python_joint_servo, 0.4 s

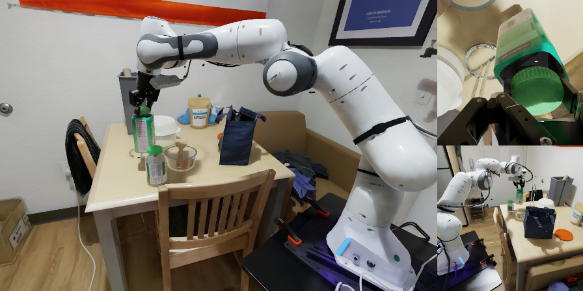R joints 23 47 -3 -52 2 116 -1, 782 307 279, 27 10 -96, -36 93 0, 58. Camera -55 644 537, 67 -62 -42, -66 -75 7
arm.servo_j([0.406, 0.815, -0.051, -0.916, 0.026, 2.023, -0.018])
arm.gripper.move(0.058)

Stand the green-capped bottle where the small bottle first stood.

arm.servo_j([0.407, 0.826, -0.049, -1.039, 0.029, 2.156, -0.022])
arm.gripper.move(0.018)
